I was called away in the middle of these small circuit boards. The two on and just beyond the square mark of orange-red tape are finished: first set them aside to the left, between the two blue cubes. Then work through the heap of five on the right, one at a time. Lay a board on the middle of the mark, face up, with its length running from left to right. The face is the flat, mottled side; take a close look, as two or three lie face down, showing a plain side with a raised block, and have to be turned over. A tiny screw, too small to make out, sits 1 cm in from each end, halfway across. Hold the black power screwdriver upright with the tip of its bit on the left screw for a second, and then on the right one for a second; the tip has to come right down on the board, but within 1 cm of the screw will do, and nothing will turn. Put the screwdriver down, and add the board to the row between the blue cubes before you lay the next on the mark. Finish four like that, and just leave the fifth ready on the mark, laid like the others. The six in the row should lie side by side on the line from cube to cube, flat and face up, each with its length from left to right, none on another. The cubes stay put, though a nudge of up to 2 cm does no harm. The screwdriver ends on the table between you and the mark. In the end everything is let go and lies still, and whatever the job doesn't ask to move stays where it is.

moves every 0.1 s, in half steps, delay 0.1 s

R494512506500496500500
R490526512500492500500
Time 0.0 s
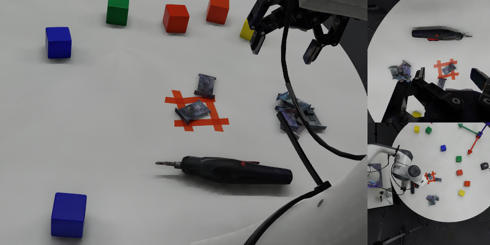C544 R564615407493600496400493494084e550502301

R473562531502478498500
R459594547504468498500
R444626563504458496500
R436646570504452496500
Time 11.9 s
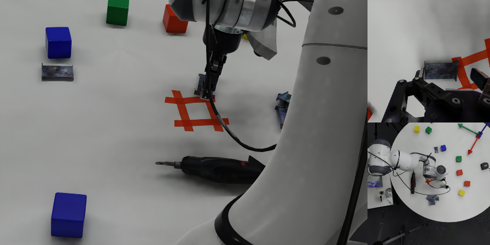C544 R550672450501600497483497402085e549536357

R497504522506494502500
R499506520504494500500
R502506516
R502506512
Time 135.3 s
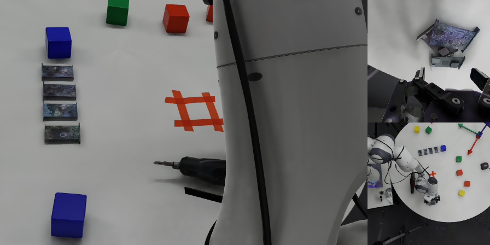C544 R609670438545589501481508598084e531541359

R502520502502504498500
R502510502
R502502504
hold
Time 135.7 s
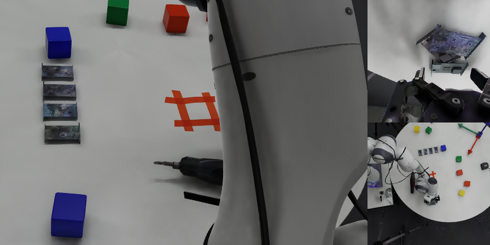C544 R610672438546589501480509598084e531543361

hold
hold
hold
R500500498500502500460
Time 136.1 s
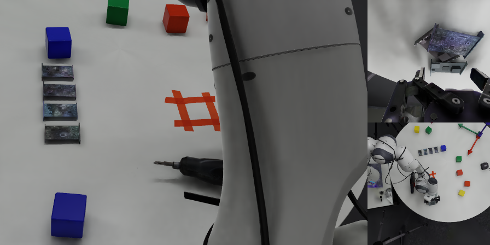C544 R610672439546589501482508598084e531544361

R500500498500500500460
R500500498500500500460
R500500498498500500460
R500500500498500500460
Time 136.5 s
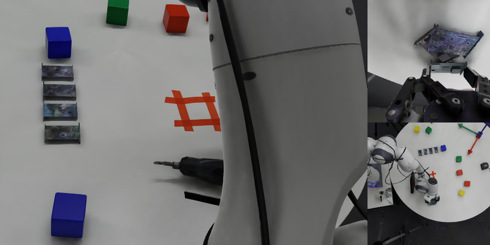C544 R610672439545589501483507598064e531544361

R500500498498498500460
R500500498498498500460
R500500498498500500460
hold
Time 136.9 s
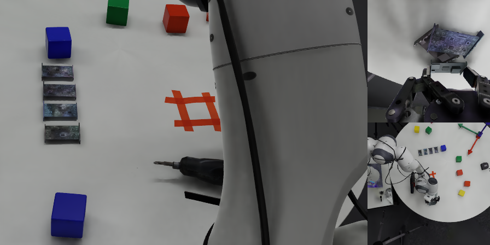C544 R610672439546589501482508598063e531544361

hold
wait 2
R500492498
R500486498
R498466498
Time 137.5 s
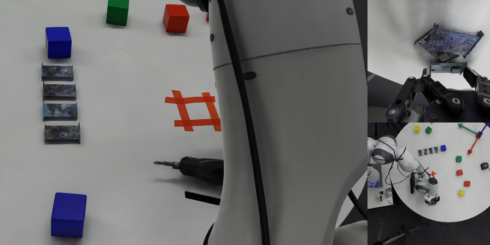C544 R610672439546589501482508598063e531543361

R498448498
R492432498500500502490
R484424494498498506490
R450436487491494524490
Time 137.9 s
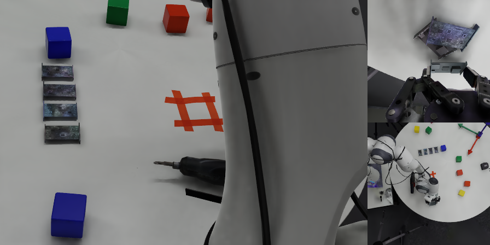C544 R610668440545589501483508598063e533541359

R418450480483488540490
R379468477474482561490
R353476478472480577490
R340480482470478587490
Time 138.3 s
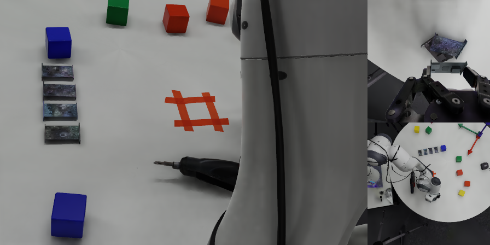C544 R596662437523597490475515596063e539533355

R338482484470476591490
R336488486470476591490
R336496490470476591490
R338504492468476589490
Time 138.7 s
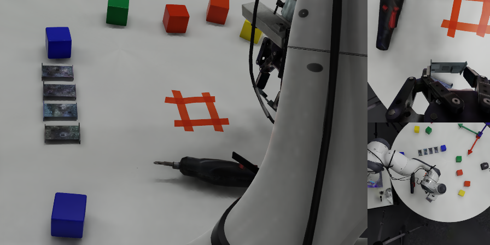C544 R575658433484596475461517590063e549532354

R340514498468478589490
R350526502470478583490
R358532504472480579490
R390544509478484561490
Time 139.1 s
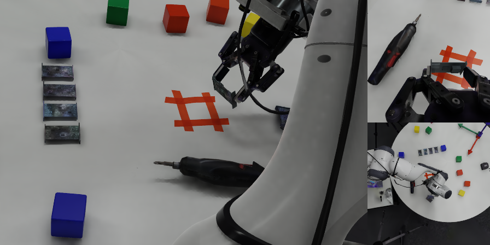C544 R551655429450574456445511583063e556542360

R418550512485488548490
R452554515491494528490
R470554515498496516490
R480542513500498510490
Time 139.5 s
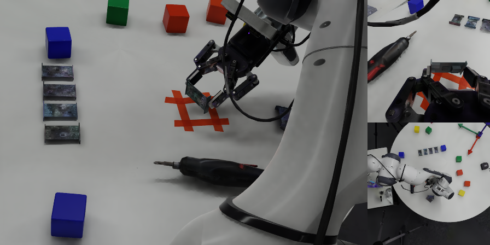C544 R541661429438558447439506579063e561557367

R482532510500500508490
R482522508500500506490
R482518508
R482516506
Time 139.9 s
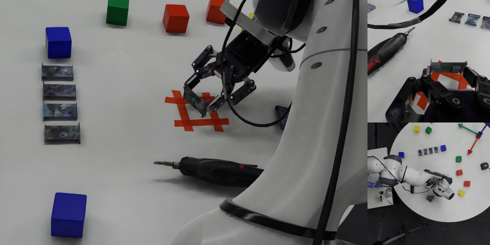C544 R541664430437557447438505578063e561561368

R482516504
R482516504
R482516502
R484516502
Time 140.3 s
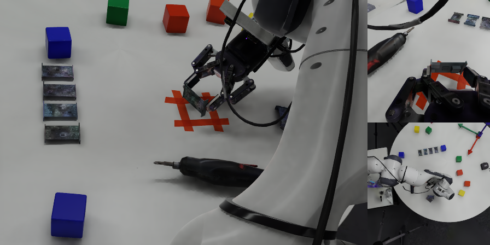C544 R540664430437556447438505579063e561562368

R488514502
R492508502
hold
hold
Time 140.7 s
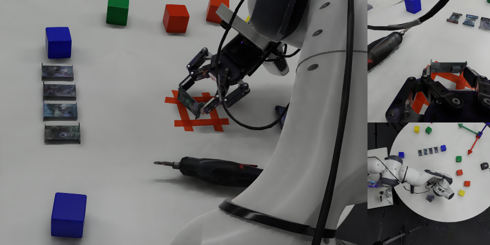C544 R538666430435555447438504579063e561564369

R506496500
R506498498
R504498496
hold
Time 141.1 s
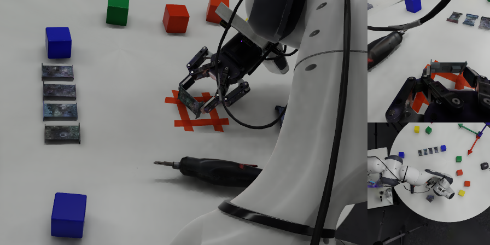C544 R538666431436555447438504578063e560564369

hold
R498498498
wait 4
R500500498
R500502498
R500508500498502502490
R500514500496502504490
R500520502494502504490
R500526504494502504490
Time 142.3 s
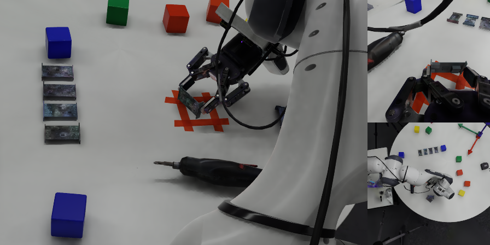C544 R538666430436555446438504578063e560565369

R502526510494502504490
R504522512496502504490
R506516514
R506510514
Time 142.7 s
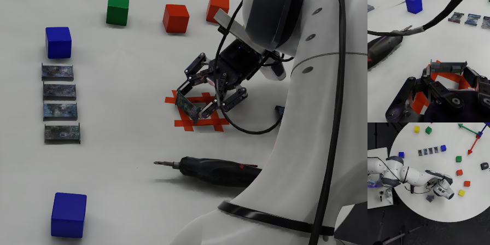C544 R538669429435552445437505578063e561568370

R506506514498504502521
R504506514498504500521
R504506512498504500521
R502506512498504500516
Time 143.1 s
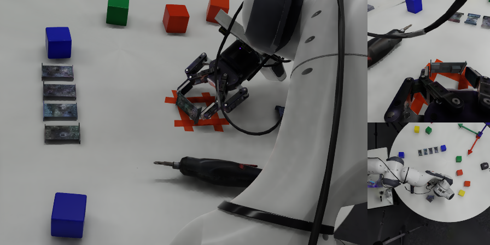C544 R538669430435552445438505578073e561569370

R500504508498502500507
R498502506
R498500504
hold
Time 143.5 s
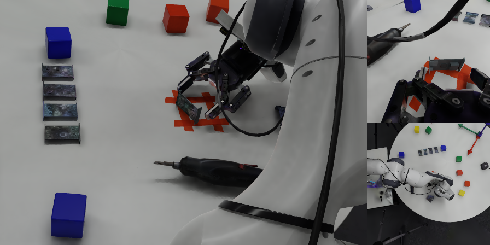C544 R538670431434551445439505579084e562572370

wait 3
R502500496
R502486496
R502472494
R502434494
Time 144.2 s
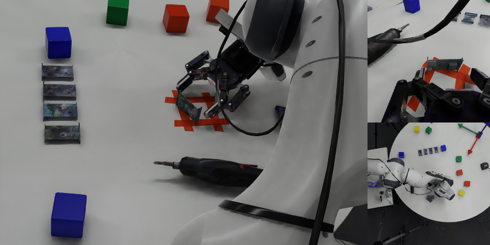C544 R538669431434551445439505579084e562572370

R502400492
R502394492506500492500
R502402488512500484500
R501438480523500469500
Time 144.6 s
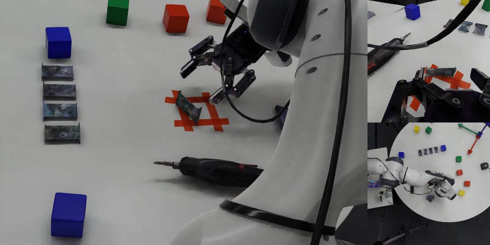C544 R539657434435553446439504579084e561563368

R499472476533500455500
R495492468541498443500
R495496458548496437500
R499494452550496433500
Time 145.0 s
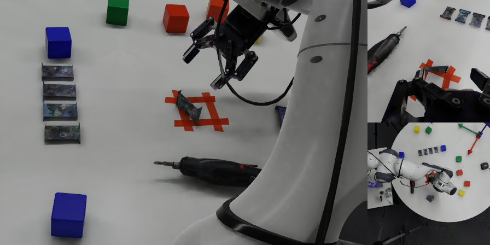C544 R539655437447573457440504580084e555548363

R503490446552496433500
R510488442552496435500
R512490442552496435500
R513490444552496437500
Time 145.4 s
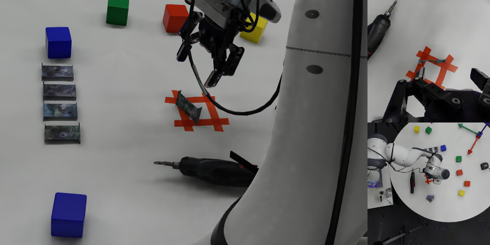C544 R538656438482597481440504580084e540528350

R511490448554496437500
R509490450554496439500
R505490454554496441500
R501490456551494443500
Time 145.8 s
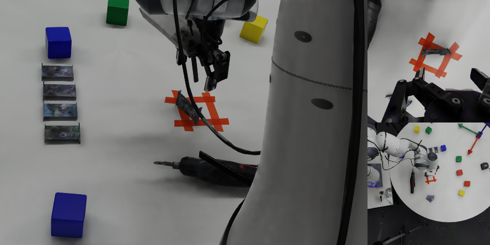C544 R540656437514599505440504580084e530521340

R499492460551494445500
R497496466549494447500
R497502474549494445500
R500508484545492449500
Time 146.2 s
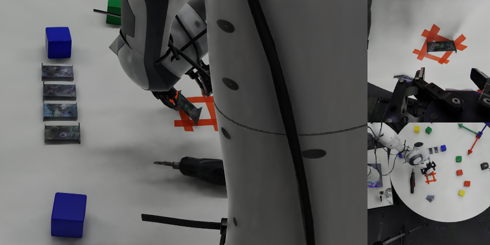C544 R540655433543585530441502580084e512522331

R504510494541492451500
R512518500529492463500
R520524503521494475500
R522522503510494486500
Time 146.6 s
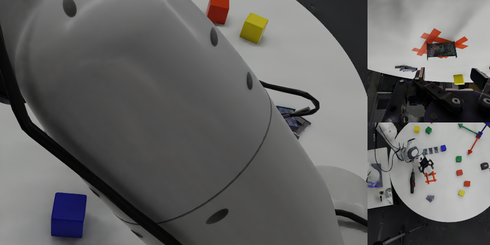C544 R537658431560565546439500580084e485538322

R522514505504496494500
R516504502
R508498498
R506496496
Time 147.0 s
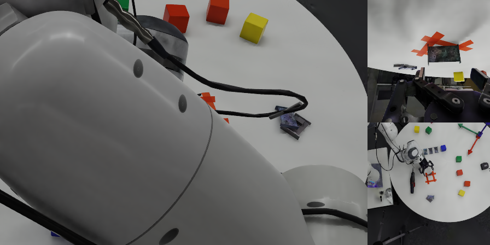C544 R539660432563561548439501579084e479546321

R506496494498498506500
R506498492498498506500
R506498490498498506500
R508500488
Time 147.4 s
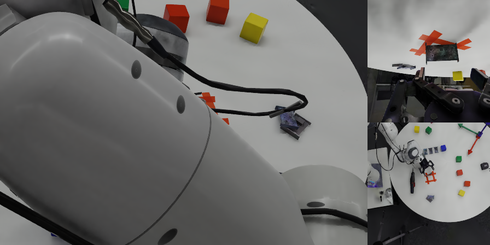C544 R539660433562561549438500579084e479546321

R508502486
R506502488
R502500492
R498498496
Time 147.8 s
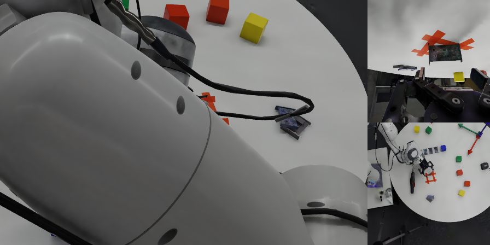C544 R540660432561563548438499579084e479546321

R496498498
R496498498
R496498498
R496498498
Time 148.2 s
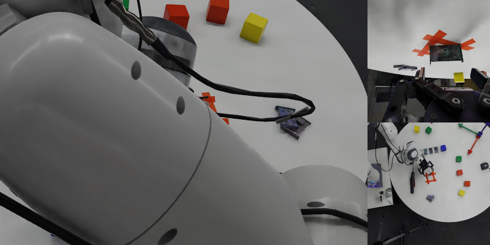C544 R540660432561563548438500578084e479546321

R496498498
R496498498
hold
hold
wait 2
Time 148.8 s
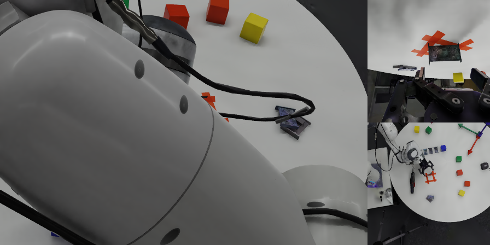C544 R540660432560563548438500578084e480545321

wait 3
R502502500
R500508500
R500520498500498498500
R500534498500496498500
R498546498500494498500
R500554500500492498500
R502550504502494500500
R504544508
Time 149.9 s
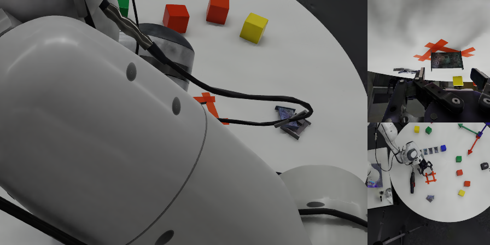C544 R539664430560564548436502577084e478547321

R504534510
R504526512
R502522512
R500520512
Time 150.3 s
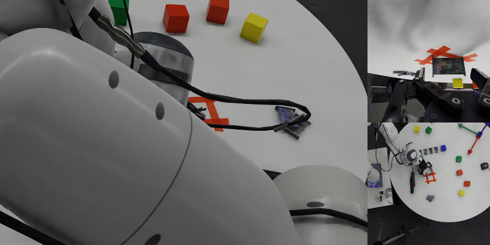C544 R539666429560564549435502576084e477550321

R500520512504498502460
R500520512504498502460
R502518512504500500460
R504514512502500500460
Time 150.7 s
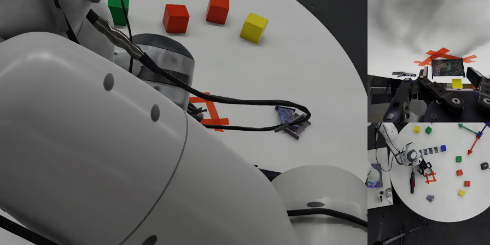C544 R539667430559564550435501576069e476551321

R502510510502500500460
R500510510502500500460
R500510510502500500460
R500510510
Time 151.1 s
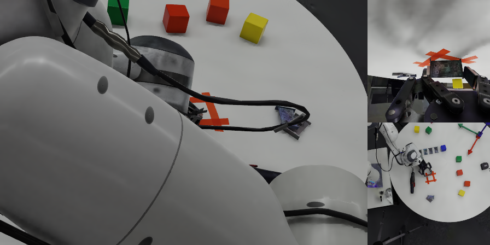C544 R540668430559563550435500576063e476552321

R500510510
R500510510
R500508510
R500494510
R500482508
R500458508496496502490
R502434506492494502490
R502438502476486509490
R500452496462480515490
R504472486441474524490
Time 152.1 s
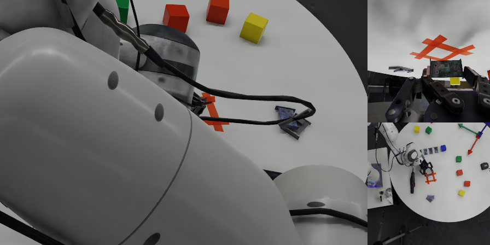C544 R540662433557564550432503574063e480548323

R506482484429470530490
R500480490427468534490
R490456506447472531490
R486450506447468531490
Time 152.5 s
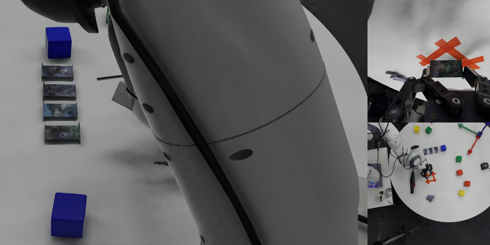C544 R543666432545584532424517562063e504530336

R486462494445466525490
R482478486451470519490
R488486490445466519490
R494490490439462520490
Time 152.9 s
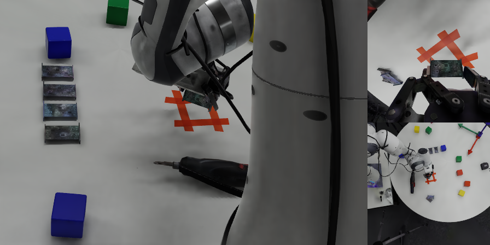C544 R543662433529594515414519548063e528521341

R498492492431458524490
R502492500427456528490
R504498506427456528490
R502506510425456530490
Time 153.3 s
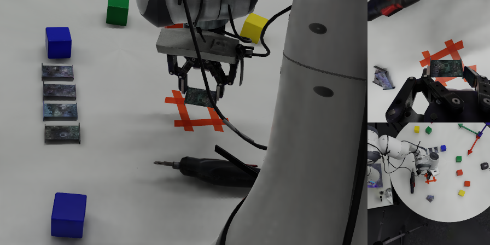C544 R544660430517598486405520525063e536524346

R500512514425456530490
R498518516429458528490
R499520520433460528490
R497528520445468523490
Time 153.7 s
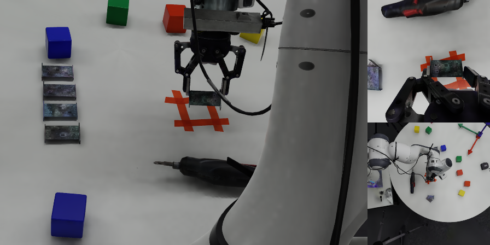C544 R546661430510589455401511500063e540537358

R497532520460476517490
R496536518476484509490
R496534514486490506490
R496520510492494504490
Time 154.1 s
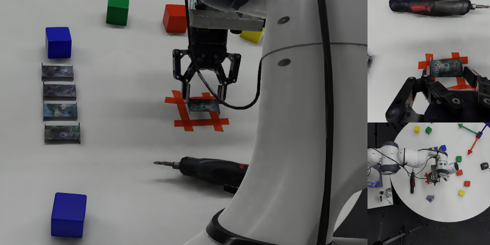C544 R546667431508579440401502488063e542554367

R496506506494496502490
R496492504494496502490
R496484502494496502490
R496482502496496502490
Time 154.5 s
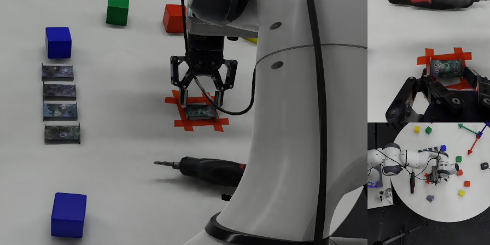C544 R546671432509579439401501487063e542559369

R496484500
R496484498
R498488498
R498492498
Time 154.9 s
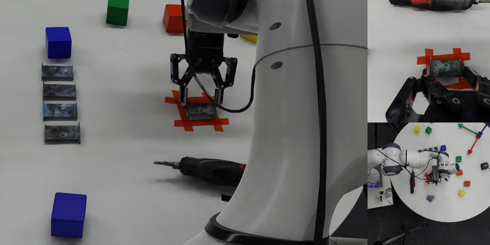C544 R546670432508578438401500487063e542560369

hold
hold
hold
hold
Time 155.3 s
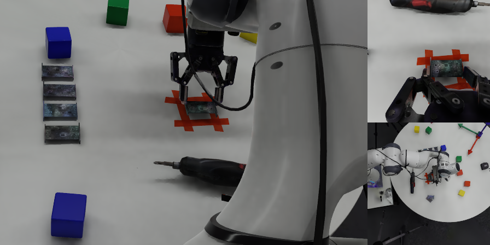C544 R545669432508578438401499486063e542560369

R500502502
R500504502
R498506506
R498510508
R498512510
R498514512
R500512512
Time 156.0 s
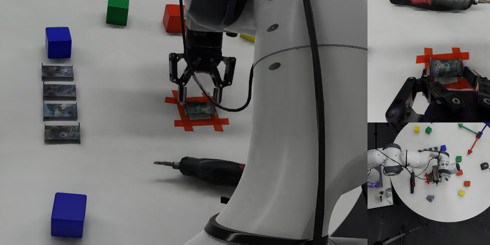C544 R545670433509578438401500486063e542561370

R500510510
R500506508
R500502506
R500502504500500498521
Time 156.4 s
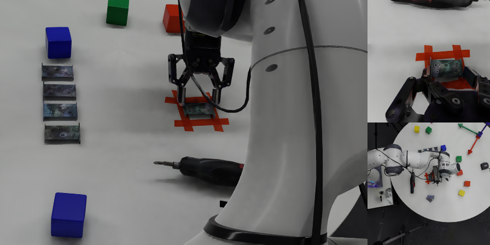C544 R545672434509577437401500486063e541564370

R500502504500500498521
R500502504500500498521
R502502502500500500516
R502500500500500500507
